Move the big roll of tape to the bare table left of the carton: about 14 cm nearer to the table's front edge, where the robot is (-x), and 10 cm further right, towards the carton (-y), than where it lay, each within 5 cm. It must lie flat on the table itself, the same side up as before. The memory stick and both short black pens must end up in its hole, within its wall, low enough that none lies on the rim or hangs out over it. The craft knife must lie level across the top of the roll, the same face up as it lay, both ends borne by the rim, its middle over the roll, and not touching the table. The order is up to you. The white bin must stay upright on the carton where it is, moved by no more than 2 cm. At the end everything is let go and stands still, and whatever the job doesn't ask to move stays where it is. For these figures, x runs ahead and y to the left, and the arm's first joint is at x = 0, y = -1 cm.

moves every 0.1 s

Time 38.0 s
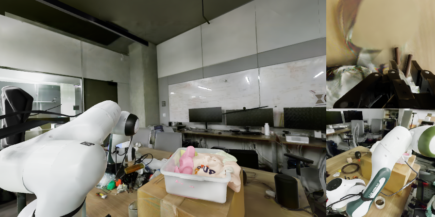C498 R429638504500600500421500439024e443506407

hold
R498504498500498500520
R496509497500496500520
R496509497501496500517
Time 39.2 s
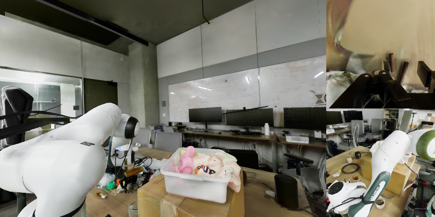C498 R427643502499600497425497434044e443509407

R501505506503499499500
R501505506503499499500
R501504506503499499500
R501503505503499499500
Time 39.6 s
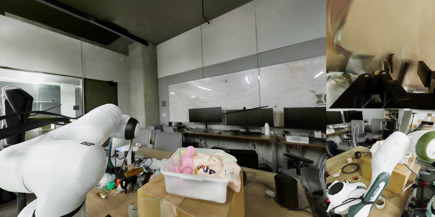C498 R427644502499600497425497434044e443510408

R501502505503499499500
R501502505503499499500
R501502504
R501501502
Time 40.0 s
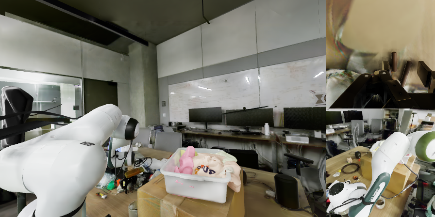C498 R427644503499600499426499433044e443510408

R501501501
hold
hold
hold
hold
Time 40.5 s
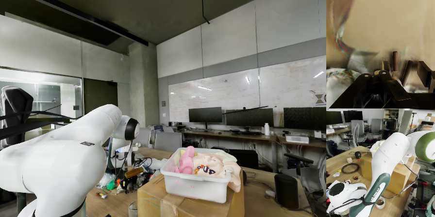C498 R427645503499600500426500433044e443511408

hold
hold
hold
hold
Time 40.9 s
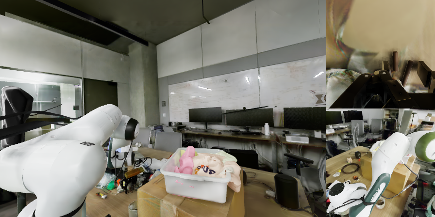C498 R427645503500600500425500433044e443511408

R501499499500500500460
R501499499500500500460
R501499499500500500460
R501499499500500500468
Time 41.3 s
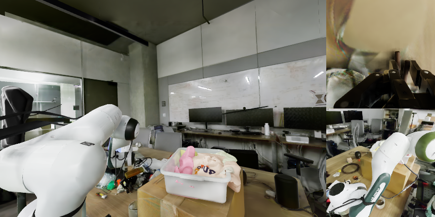C498 R428645503500600500425500433018e443511408

R501500498500500500477
R500500498500500500485
R500500498500500500486
R500500498500500500486
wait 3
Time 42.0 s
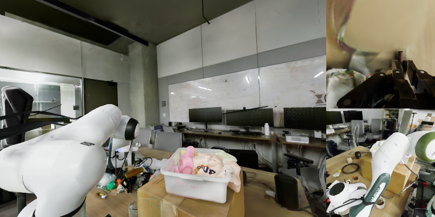C498 R428645503500600501425500433014e443510408

hold
R504493492
R508487486
R514473473
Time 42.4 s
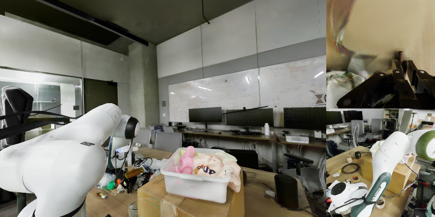C498 R428644502500600501425500433014e444508407

R519459462499498500490
R522456455499497500490
R521458450499496500490
R518463449499495500490
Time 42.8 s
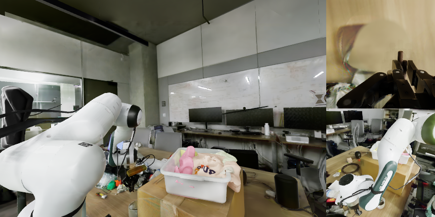C498 R435636491501600500426501433014e448495403

R510473461500495501490
R509476462500494501490
R510478462500494501490
R513477459500493501490
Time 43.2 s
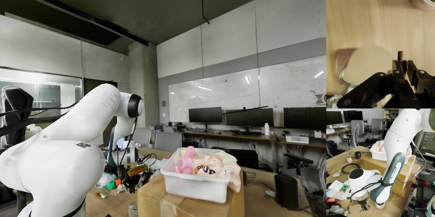C498 R439631479501600499428500431014e451484397

R510480470501494501490
R511482469501494501490
R512484467501494501490
R514487462501493501490
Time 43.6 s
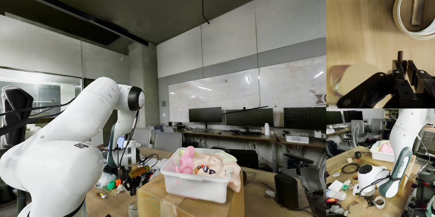C498 R443629468500600499430500429014e453477392

R512488472501494501490
R512490474501494501490
R512491478502494500490
R511493480502494500490
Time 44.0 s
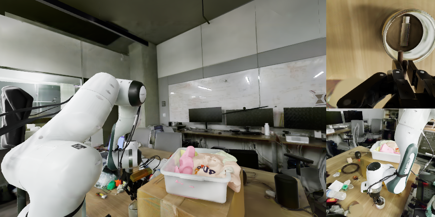C498 R447629457500600499432499426013e455473389

R511494482502495500490
R511493487501495500490
R509492495502496500490
R508492499502496499490
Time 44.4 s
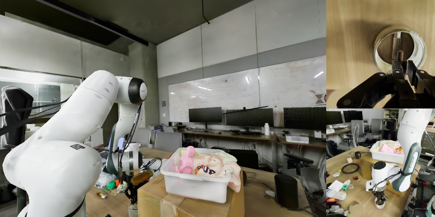C498 R449629450499600498433498425013e456471387

R507492501502496499490
R507493501502496499490
R507493501502496499490
R508493501502496499490
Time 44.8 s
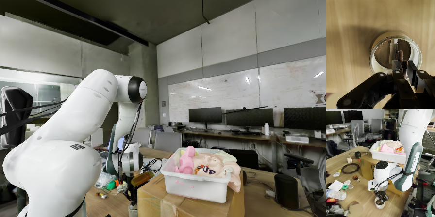C498 R450630448499600499434499425013e457471386

R508493501502497500490
R508493504502497500490
R507492507502497500490
R506492510501497499490
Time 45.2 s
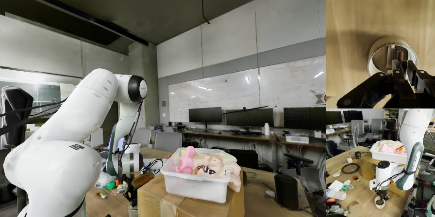C498 R451630445499600499434498425013e457470385

R505492511501497499490
R504493511501496499490
R504493511501496499490
R504494510501497499490
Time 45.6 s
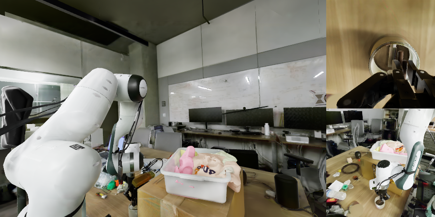C498 R451629446500600500435499424013e457469385

R503496509
R502498506
R500500503
hold
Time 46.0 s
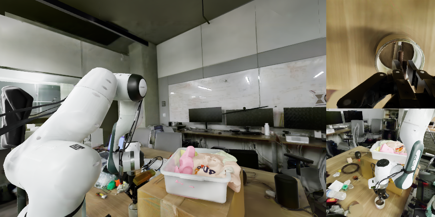C498 R452627448500600501437501423013e457469384

R499502500
R499502499
R500502499
R500502500
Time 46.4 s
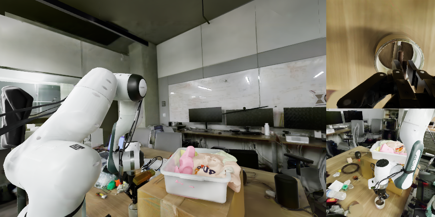C498 R452627448500600500437500423013e457469384

R499502500
R499502500
R499502500
R499502500
R500510501
R500517501
R500523502
R501524503
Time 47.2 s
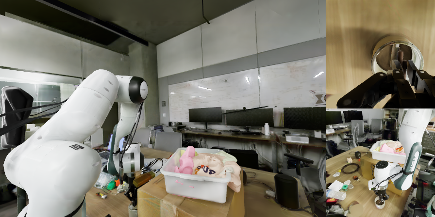C498 R452631447499600498437498422013e458471386

R502523505
R501517506
R501513507
R500511507503501499490
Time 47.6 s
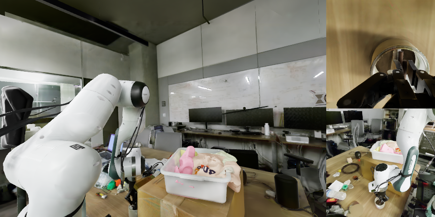C498 R452636447499600498437497422013e459475389

R501510507503501499490
R501510506503501499490
R501510505502501498490
R501509505502501498490
